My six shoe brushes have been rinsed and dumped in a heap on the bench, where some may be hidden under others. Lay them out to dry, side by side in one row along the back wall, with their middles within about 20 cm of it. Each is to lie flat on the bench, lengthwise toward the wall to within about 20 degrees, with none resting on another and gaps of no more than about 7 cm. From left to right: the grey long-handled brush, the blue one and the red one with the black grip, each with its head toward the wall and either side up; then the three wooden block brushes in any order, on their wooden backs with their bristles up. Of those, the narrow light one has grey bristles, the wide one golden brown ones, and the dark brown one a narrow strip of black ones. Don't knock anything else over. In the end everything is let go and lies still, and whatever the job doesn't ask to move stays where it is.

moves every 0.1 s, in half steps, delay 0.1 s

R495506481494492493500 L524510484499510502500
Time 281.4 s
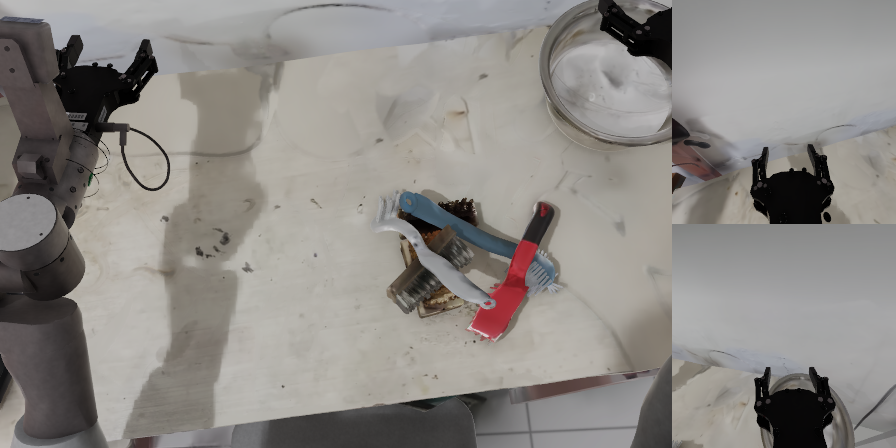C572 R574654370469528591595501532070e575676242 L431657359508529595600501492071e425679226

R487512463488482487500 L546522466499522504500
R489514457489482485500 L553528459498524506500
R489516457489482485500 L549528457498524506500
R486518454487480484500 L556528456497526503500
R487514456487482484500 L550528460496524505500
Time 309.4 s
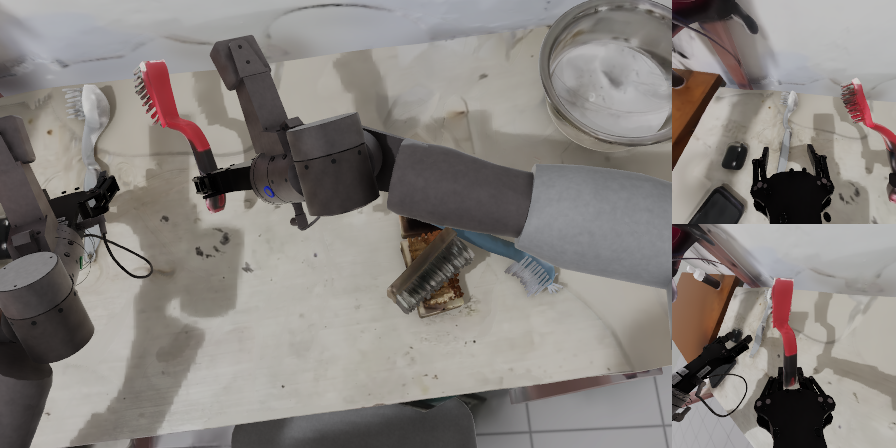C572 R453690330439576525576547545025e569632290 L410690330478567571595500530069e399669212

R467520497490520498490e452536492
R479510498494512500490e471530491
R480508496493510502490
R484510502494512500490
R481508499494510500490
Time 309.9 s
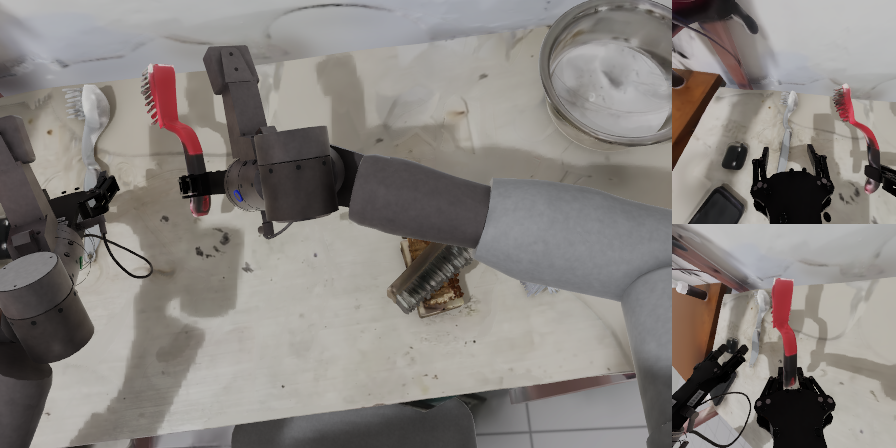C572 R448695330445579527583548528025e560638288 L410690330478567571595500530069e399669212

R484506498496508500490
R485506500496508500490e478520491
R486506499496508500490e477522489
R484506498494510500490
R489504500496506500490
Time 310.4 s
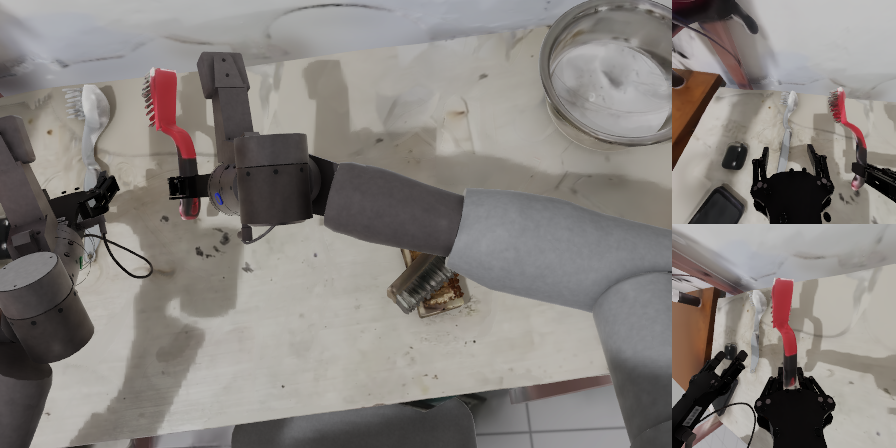C572 R445697330448581528586548520025e555641287 L410690330478567571595500530069e399669212

R494498500
hold
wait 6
R516506502500504485490
R535512503502506468490
R538512502504506463490
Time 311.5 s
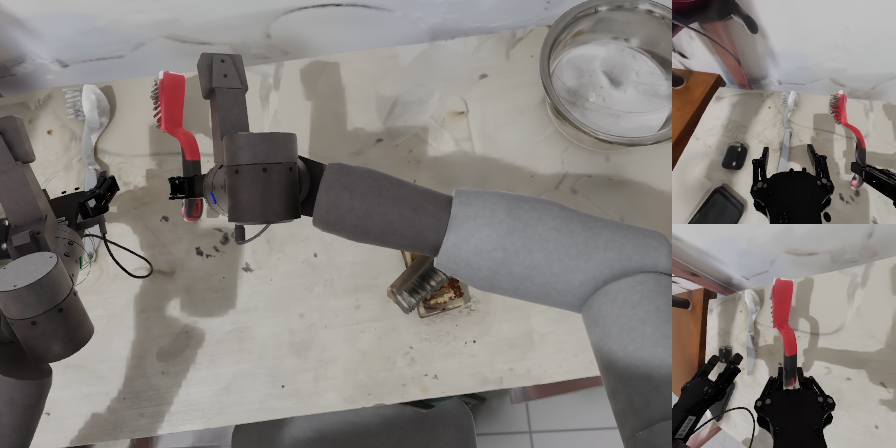C572 R446698330452583528588545516025e552641287 L410690330478567571595500530069e399669212

R536512501501504464490
R530524501501504470490
R525532503503504475490
R514530501501502486490
R503522499
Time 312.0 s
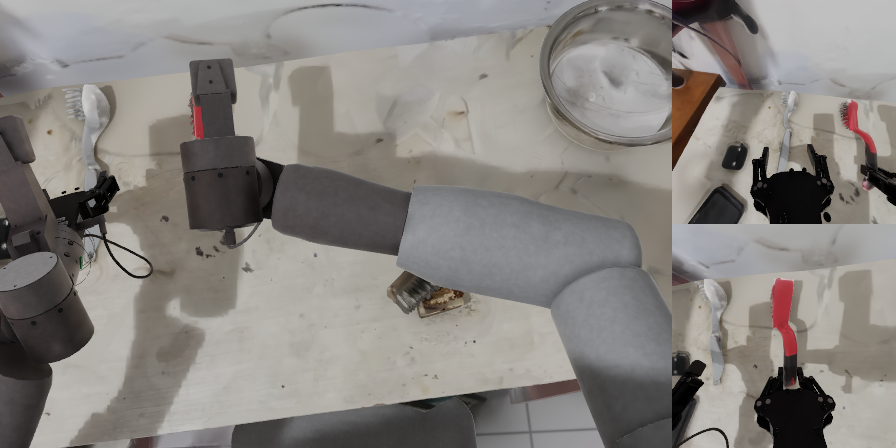C572 R455704330480593531598517512025e544637288 L410690330478567571595500530069e399669212

R500518500
R501518498
R500512500500500500514
R501506498500500500514
R501504498500500500512
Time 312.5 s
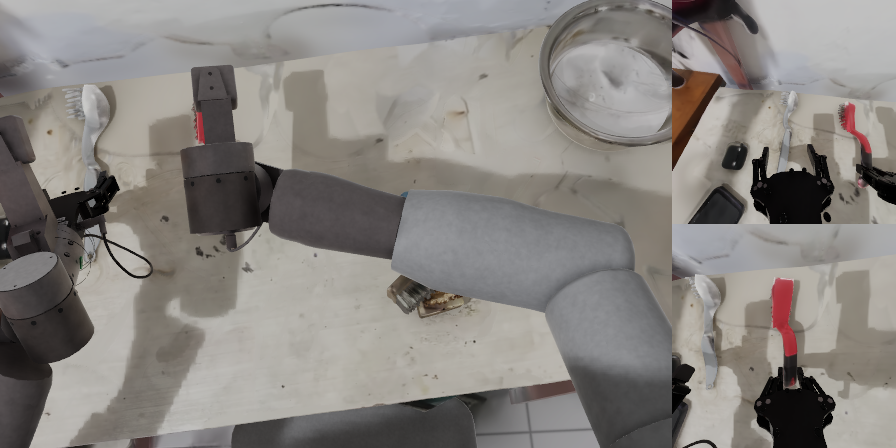C572 R455707330481593531598516512026e543638287 L410690330478567571595500530069e399669212

hold
hold
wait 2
R504472495
R507440488
R513422490503494503500
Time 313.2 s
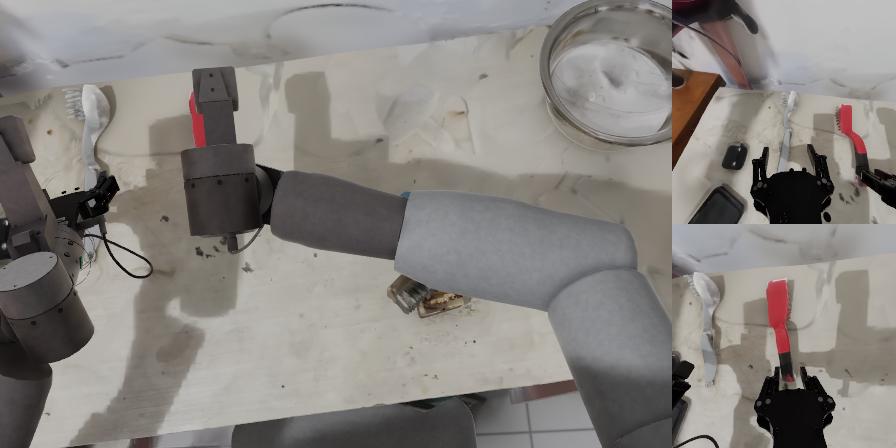C572 R456704329482593531598515512037e545638287 L410690330478567571595500530069e399669212

R523424492504488506500
R543446494507478509508
R556466494509470514508
R569484495509468514506
R573490495509468514500
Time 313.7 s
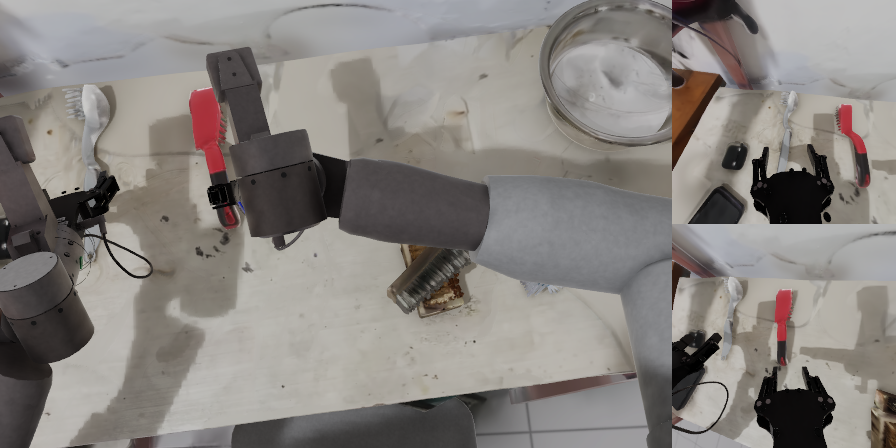C572 R464691326468589531593522531044e562634289 L410690330478567571595500530069e399669212

R574492493509466514500
R576492494510466513500
R579492497508472507500
R580492499506476500500
R564492502505480498500
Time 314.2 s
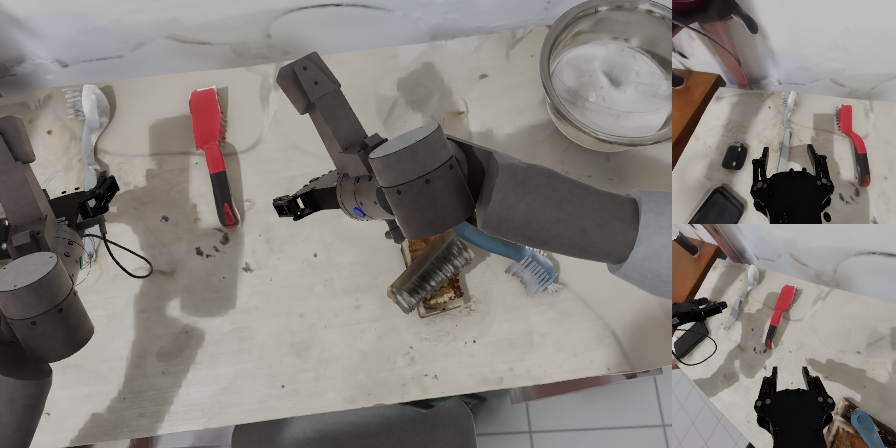C572 R482689324450583525576528558045e589632282 L410690330478567571595500530069e399669212

R563490504506482496500
R569490504507482492500
R578490505506482490500
R552492504505488493500
R553494502503488493500
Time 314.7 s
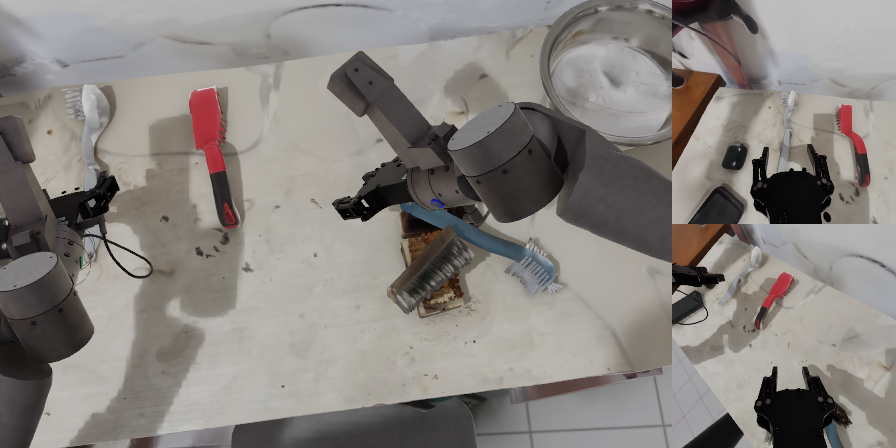C572 R497688324451584521567521571045e601627276 L410690330478567571595500530069e399669212

R562496495504482491500
R577494501505482487500
R549496500504490491500
R547498495501488492500e520462487
R561502483498480488500e526454482
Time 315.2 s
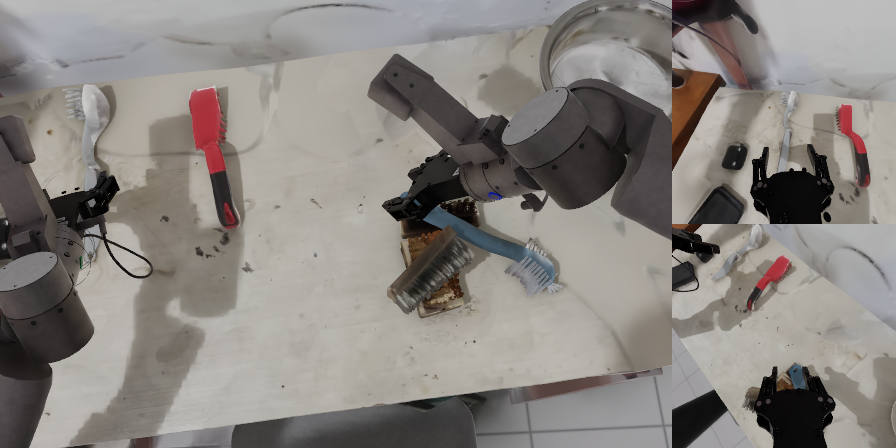C572 R511687324455588518559514580045e608623271 L410690330478567571595500530069e399669212

R576502487501480486500
R571502483501478486500
R571504479499478487500
R563504482499482487500
R540502490499490491500
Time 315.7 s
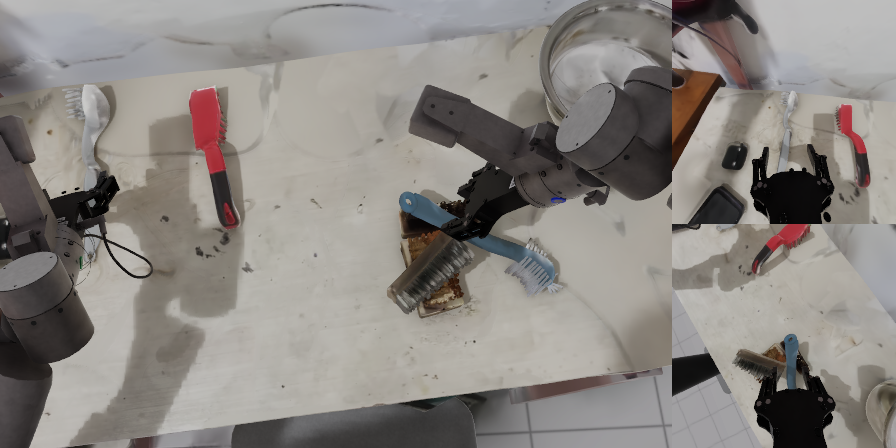C572 R527688319462592508542510590045e614613265 L410690330478567571595500530069e399669212

R532500491500490494500
R533502492500488494500
R532502491498490493500e506476491
R524500493500492496500e505478493
R522498498501494496500
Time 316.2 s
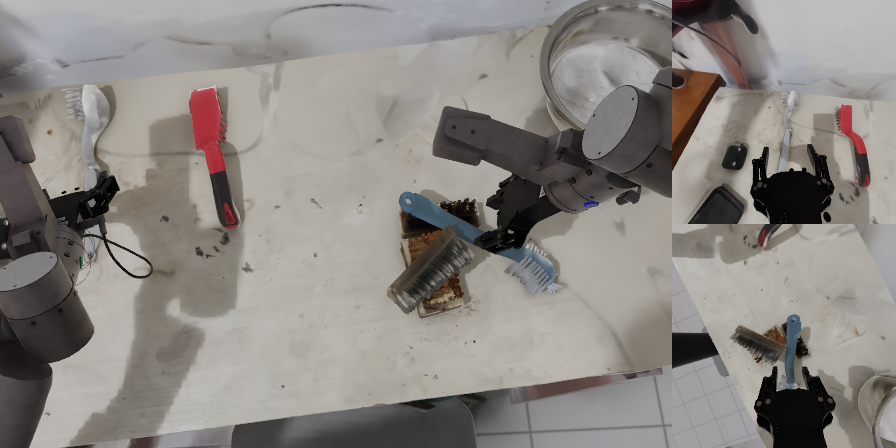C572 R537690315468595503533508594045e617609262 L410690330478567571595500530069e399669212

R518500498500496496500
R514500497500496496500
R514500497501496498500
R514500497501496498500
R514500497499496497500
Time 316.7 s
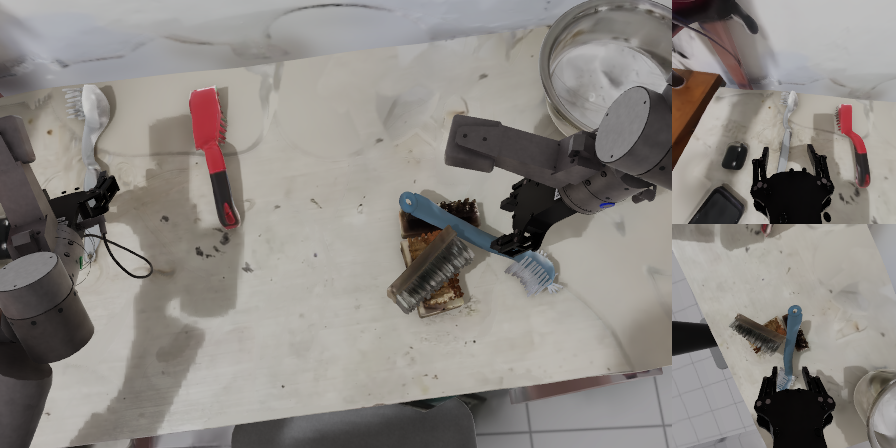C572 R542690314471596502528507596045e618607261 L410690330478567571595500530069e399669212

R507498498
hold
hold
hold
R493526502
R486548503
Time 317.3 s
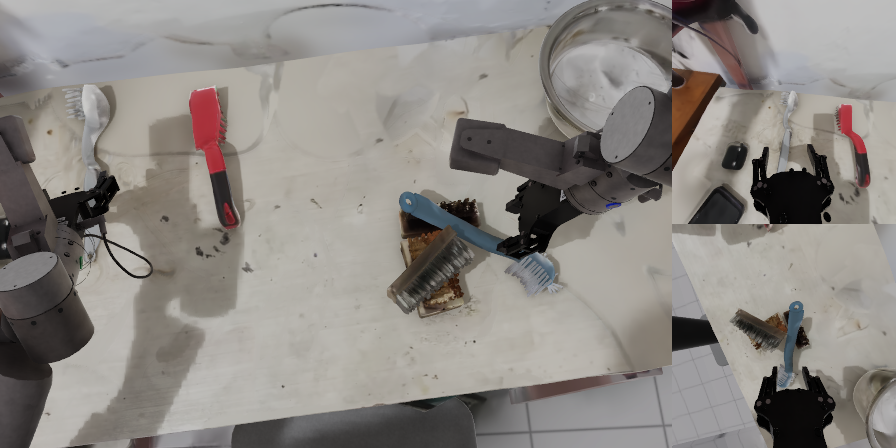C572 R543690314472596501527507596045e618606260 L410690330478567571595500530069e399669212

R484554496
R487544495
R489536496
R491530496
R493524497
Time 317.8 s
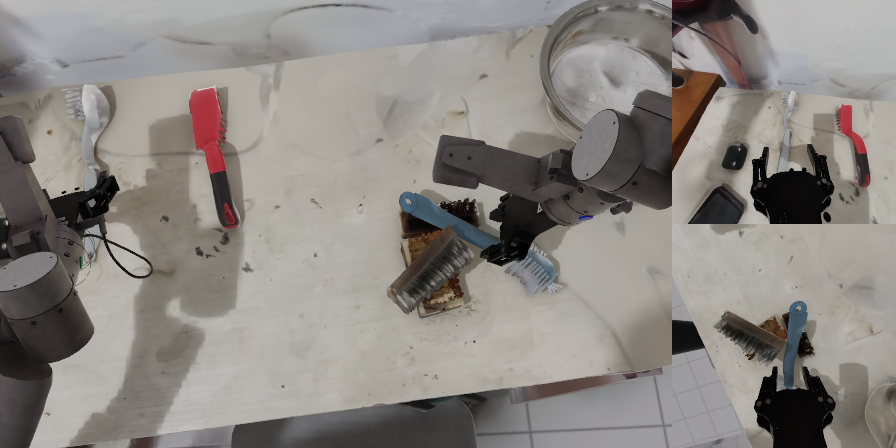C572 R540701314472596501527507596045e615610264 L410690330478567571595500530069e399669212

R494520498
R494516498
R494516498
R494516500
R496512499
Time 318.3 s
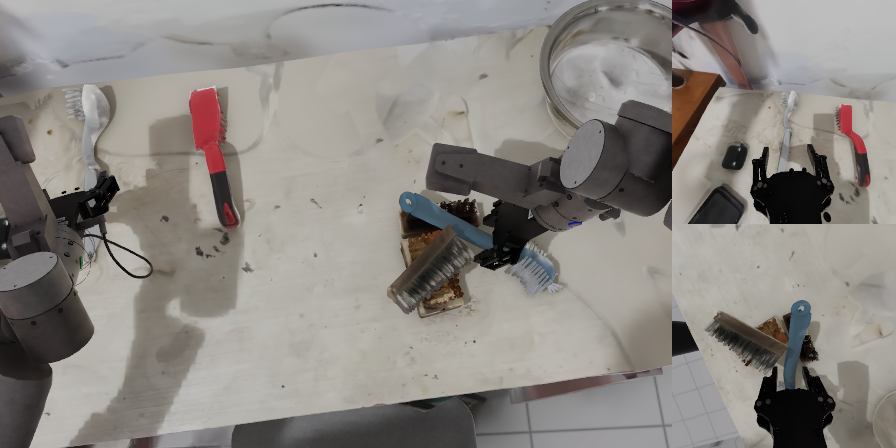C572 R539705314472596501527507596045e614612265 L410690330478567571595500530069e399669212

R496508499500500500460
R498506499500500500460
R498504499500500500467
R498502499500500500478
R498502499500500500478
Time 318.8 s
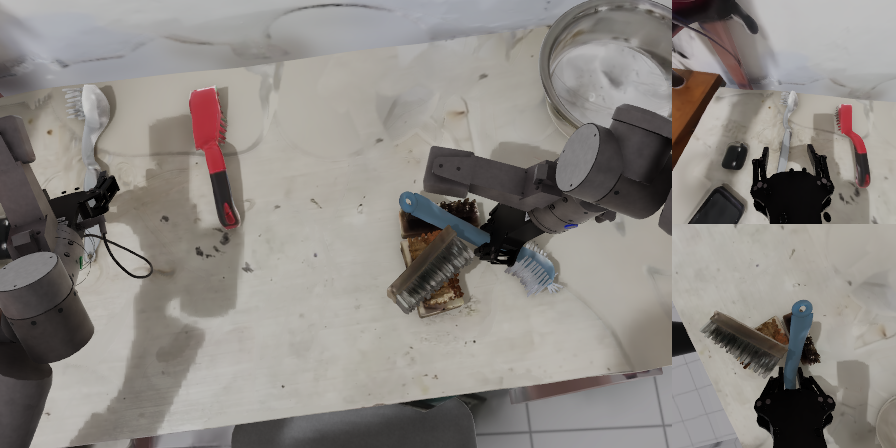C572 R538706314472596501527507596023e614612266 L410690330478567571595500530069e399669212

R498502499500500500478
R500480506 L525490501513494510475
R502460512 L549478502527488519475
R500436517503496499490 L581482498528492517483
R496424516505494498490 L579484497526492515500e565536494
R495444513 L556490501516496509500e560532489
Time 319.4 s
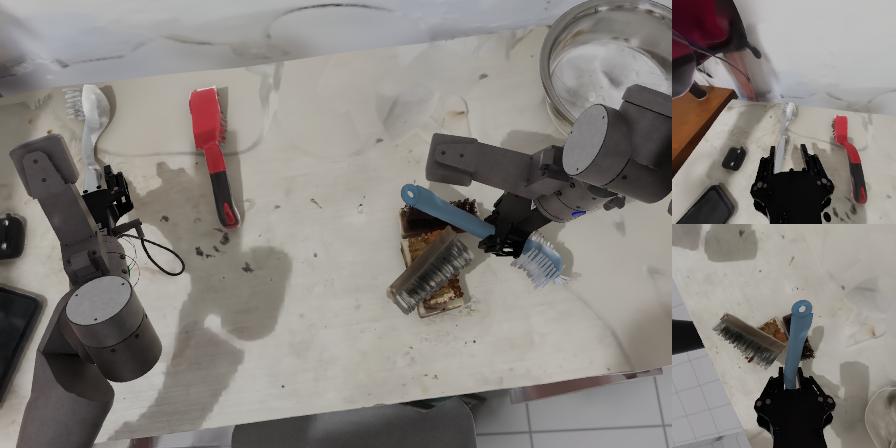C572 R539699315473596500526507596023e614609266 L417685331463549579592507539045e404672212

R487448521506490496490 L551500497512496507500
R484440524507482492490 L548486500520494514500
R481444527509482495490 L549492500517496511500e555520492
R479450530510478491490 L546490499516500515500e554518483
R474448537511472487490 L546492492514502519500
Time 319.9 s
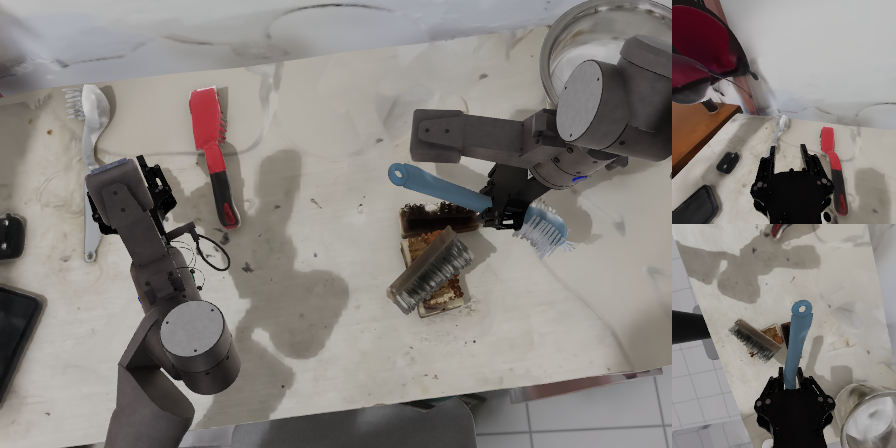C572 R535686320477597502514502599023e611602269 L428680331454529584589511545045e416678212

R475456531510478491490 L539500494509504514500
R471468534510478491490 L535494492509508521500e516504483
R461474538511470487490 L538482491512512530500e511502477
R447478546515464484490 L546492486509514532500
R446484545515464484490 L544490487511514532500
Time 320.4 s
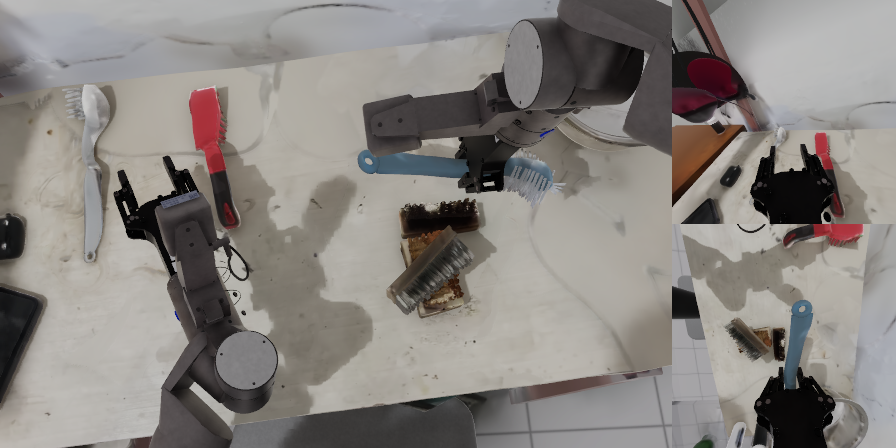C572 R529678327485599506492493599023e602595277 L436676330454511588588523542045e420679208

R444484542512464485490 L541486488512514535500
R444480544512466485490 L540484490512514535500e493496486
R465486529510480491490 L526492495507510520500e508500480
R465478523507482492490 L520502493502506516500
R456470530509476488490 L524488493508508523500
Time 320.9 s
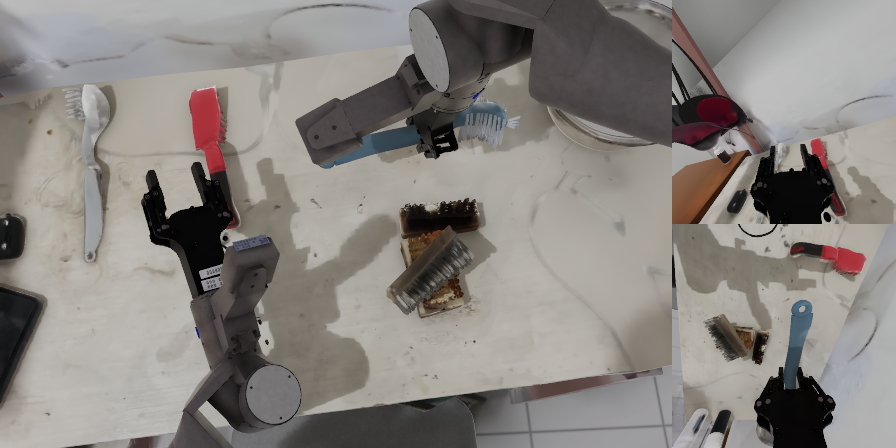C572 R515674338494599513462485591023e584588286 L446671327465490593583544536045e417678206

R450466529510478491490 L526490493506510522500
R452466528510478491490 L524490493508510523500e491496494
R449462531511476489490e432462503 L529486492509510525500e494498493
R449462531510478491490e432460499 L524496493506508522500
R475476520507488494490 L532490491509510527500
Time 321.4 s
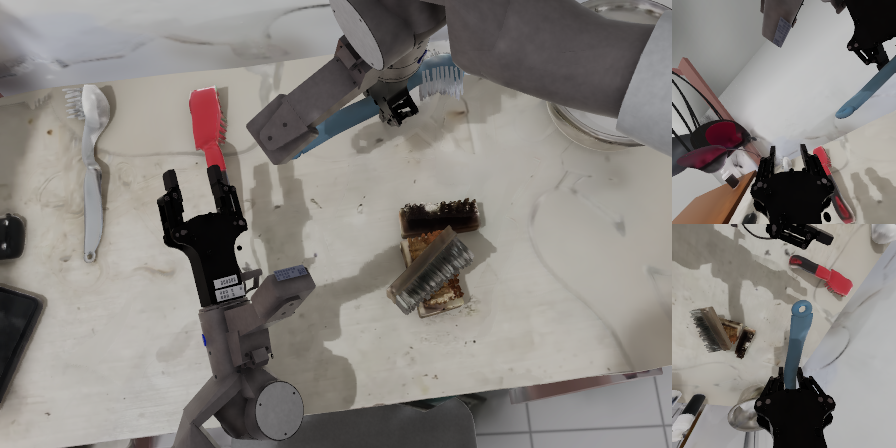C572 R503666344499598520442483580023e571583288 L452667325476476594575557534045e414677207

R494490509 L538484491511512532500
L543484494509514536500
Re490482494 L545486494508516535500
Re488478491 L547492501499516534500e473488513
R503494503 L551496507493514534500e475488514
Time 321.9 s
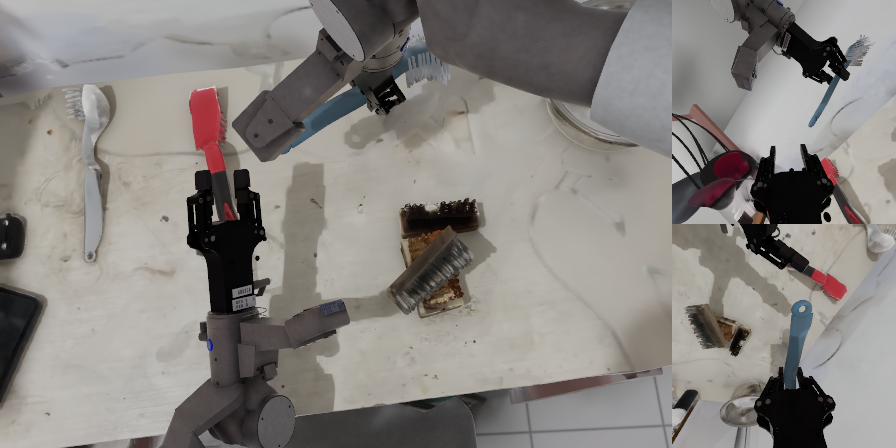C572 R501664346500598522439483578023e566579287 L463664324496465594559575530045e407674210

L552494510489514532500
L556496511487514533500
L534494507493508519500
Re488482493 L530492506493508517500
Re486480492 L535498510489510522500
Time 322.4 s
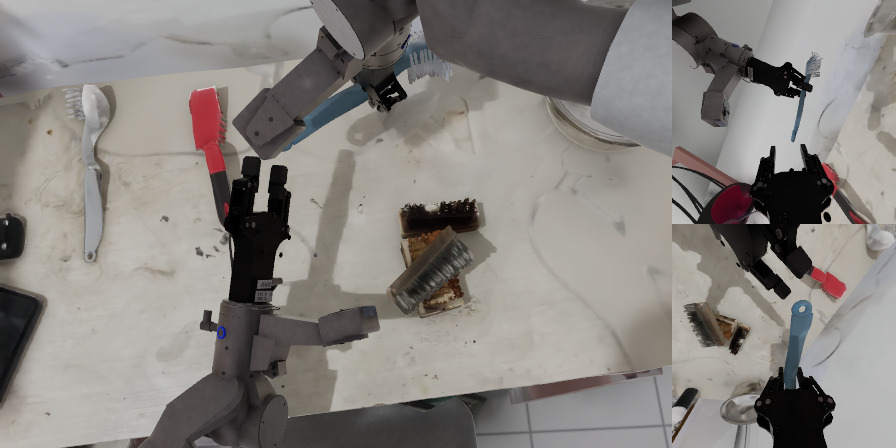C572 R501664346500598522440482578023e565577287 L474664326513475596540590517045e402671215

L536492508492510520500
L520492504498506510500
L516496502497504507500
L518500503496504511500
L520496504496504511500
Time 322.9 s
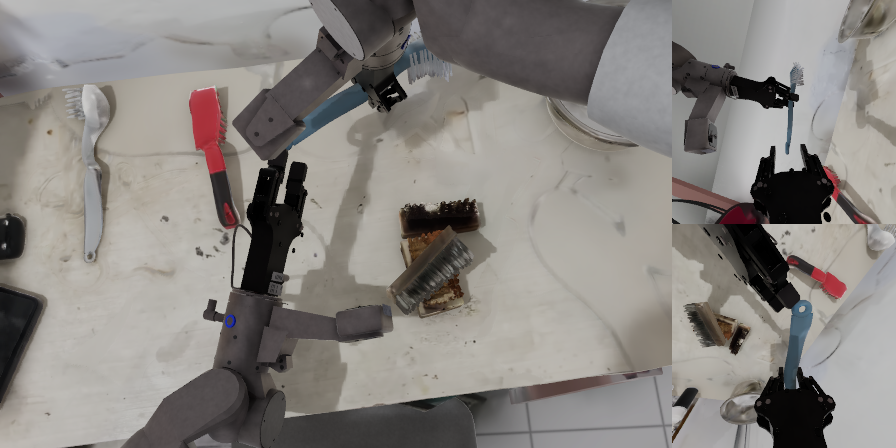C572 R501664346500597522439483578023e564576286 L480664328521484596529595510045e399669221

L517496505496504509500
L516496502497504507500
L514496501496504509500
L514496501496504509500
L510496502
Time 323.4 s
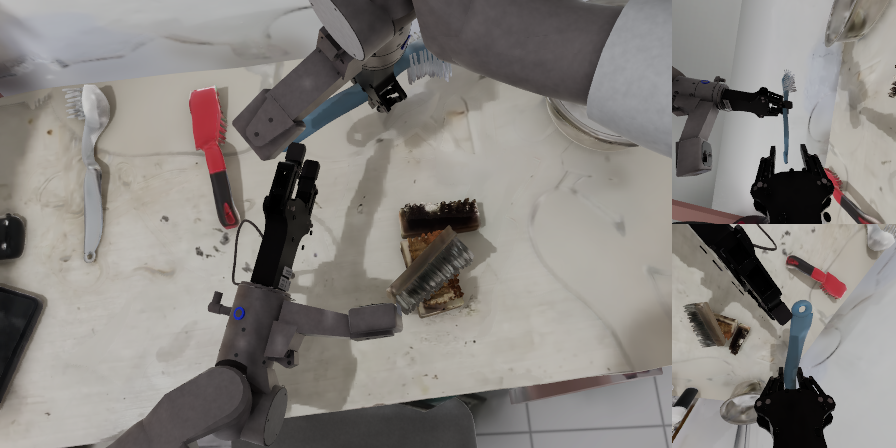C572 R501664346500598522439482578023e564575286 L484664329526490596520598505045e398667225

Re495492496 L504498501
Re495492496
hold
hold
hold
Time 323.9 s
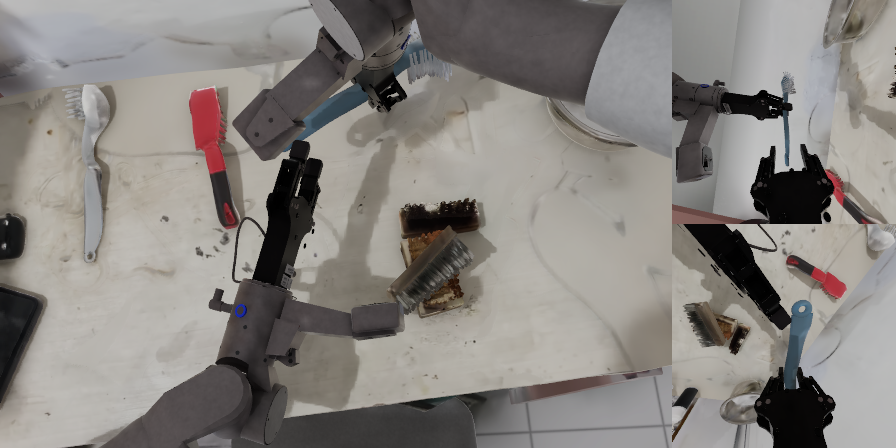C572 R501664346500597522439482577023e563574285 L485664329527490596519598505045e397666226

hold
L509498527492504493500
L515498555484506485500
L511488560488502487500
L509488549493502491500
L508492533498502495500
L507494526
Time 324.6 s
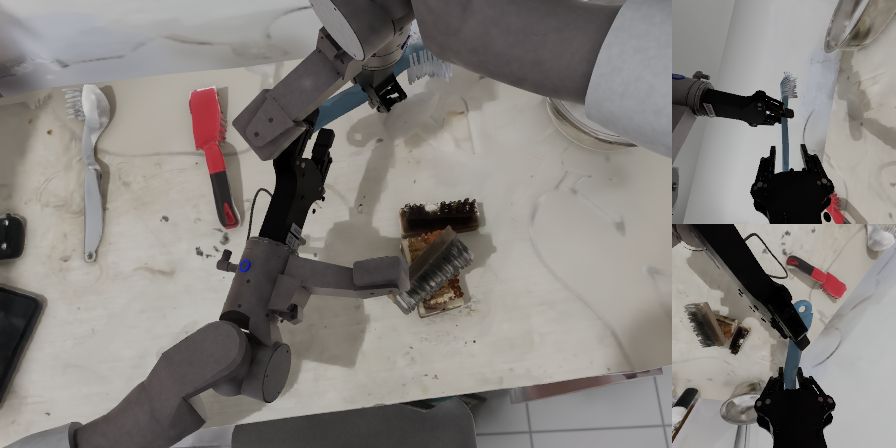C572 R501664346500598522439483578023e563574285 L488664339530497595527596494045e401667232

L506498513498500499460
L502498505498500499460
L500498500500498500467
L500500500500500500487
L500500500500500500488
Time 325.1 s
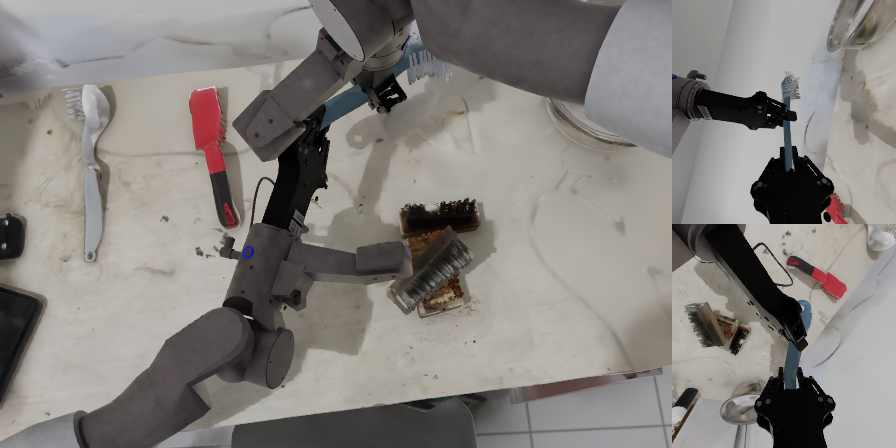C572 R501664346500598522439483578023e563574285 L488663342529498596527596494012e402668234

L500500500500500500488
L500500500500500500488
R499500502500500500521
R499500502500500500521
R500500500500500500518
hold
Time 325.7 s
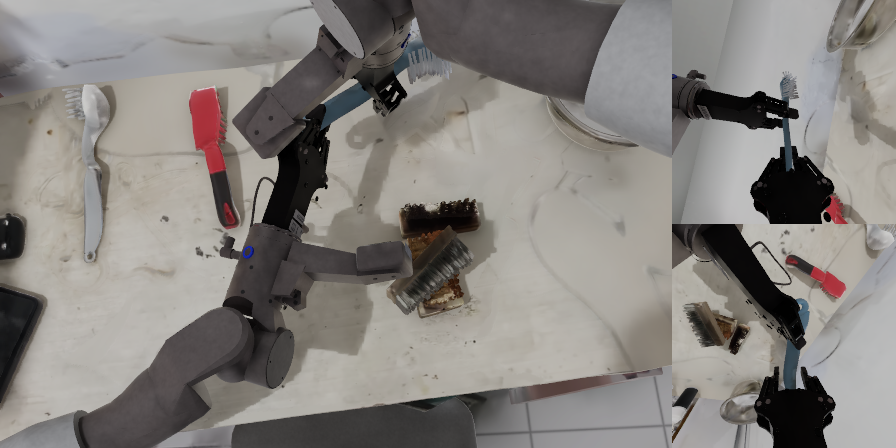C572 R501663346500597522440482578041e563574285 L488663342529498596527596494012e402668234

hold
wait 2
R498472493
R499442487
R498428488
R500458494 L480512496494490487490
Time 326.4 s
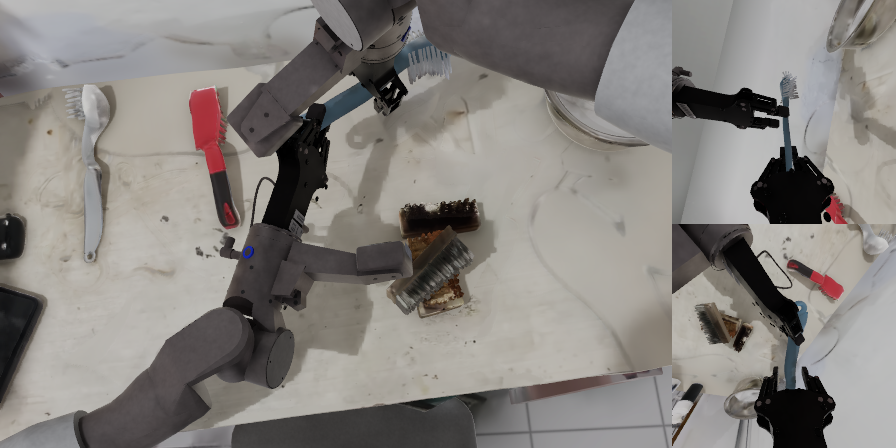C572 R501659345501598522439483578043e563572284 L488664342529498596527596494012e402668234

R501486498 L461524495486482475490
L455530493484480470490
Re492488493 L454526492484478470490
Re492488493 L452530492484478470490
R503498503 L454528490484478470490
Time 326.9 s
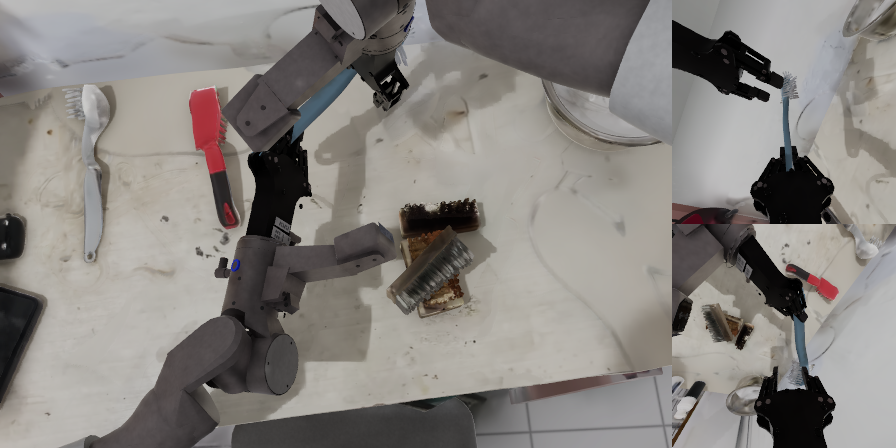C572 R500654343500598522439483578043e564569282 L480669341516503599546588490012e406672226

L452528492484478470490
L454526492484478470490
L452528492484478470490
L452528492484478470490
L449528493484478470490
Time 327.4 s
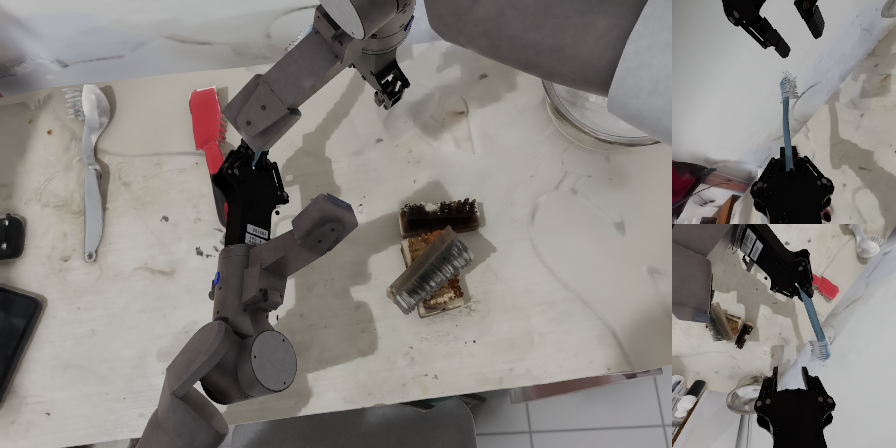C572 R501654344500598522439483578043e563568282 L468677339500516599569572489012e414677216

L451526493484476470490
L450526491484476470490
L452526492486478471490
L449528493486478471490
L449528493484476470490
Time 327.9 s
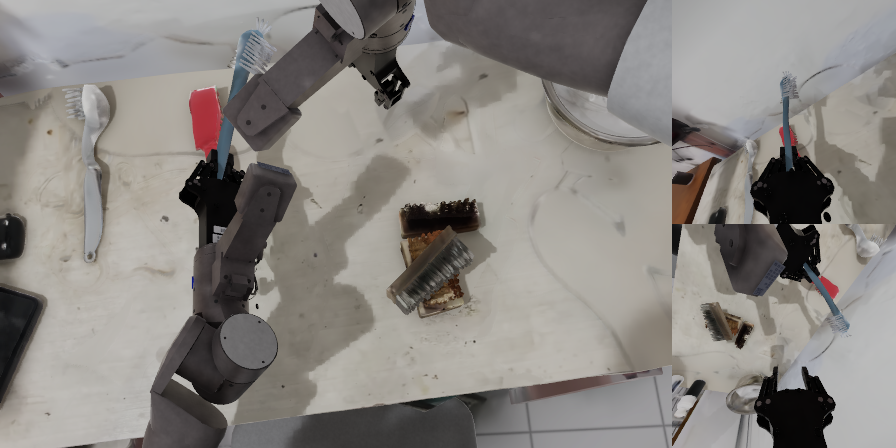C572 R501653344500598522439483578043e564568281 L455685337487533593588548496012e425680208

R508514475497498501525 L455522493487478473490
R515530450494496500525 L462518493490482477490
R521538437490494498517 L466520493488484480490
R521536437490494498500 L466518493488484480490
R521536435492494499500 L467518496491486479490
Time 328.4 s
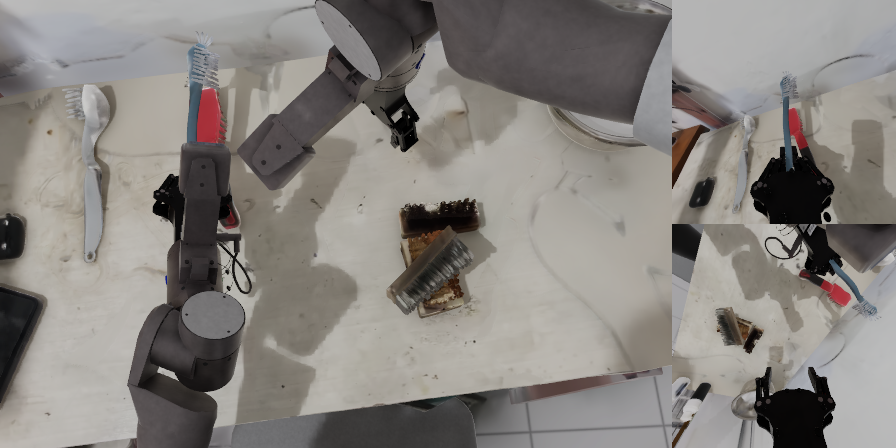C572 R503659335500598518437486576067e568568281 L445691336480548586596528506012e434681206

R521536437492494499500 L465518495491486479490
R521536437490494498500 L466520493488484480490
R523536438489494500500 L467516496488484480490e514502514
R523536438491494501500 L467514497491484479490e503502519
R523536438492494499500 L462514498491484484490
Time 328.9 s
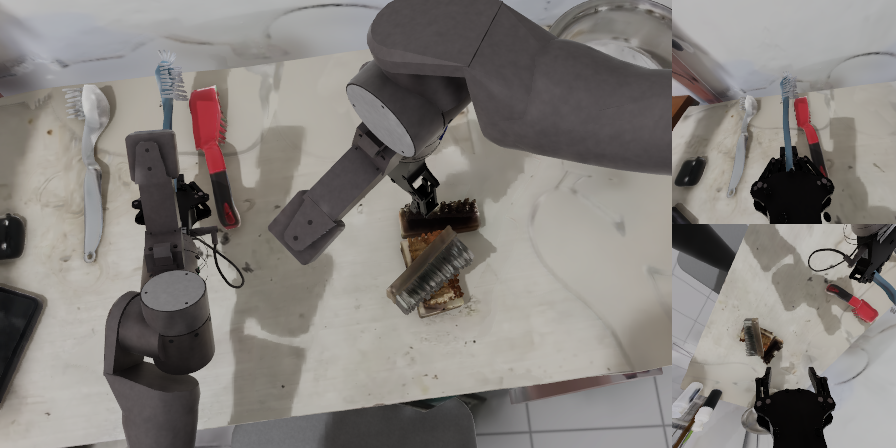C572 R508668319500599510433492573068e574569279 L438696334480559578598511516012e441682208

R521536435492494499500e533524504 L463518496490484483490
R519534441492494499500e532528506 L469518496490486481490
R510524459491496501500 L477510497496490488490e493500512
R508518469496496500500 L491504501500496496490e474502505
R508516469496496500500 L493500502
